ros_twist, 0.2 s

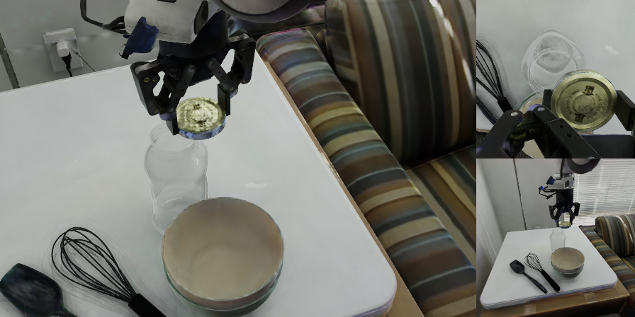R 676 101 202, 0 0 -100, -42 -91 0, 65. Camera 329 478 683, 41 -54 -74, -80 -61 0

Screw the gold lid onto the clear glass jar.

twist: {linear: {x: 0.085, y: 0.055, z: -0.016}, angular: {x: 0.00, y: 0.00, z: 0.00}}
gripper: {position: 0.025}
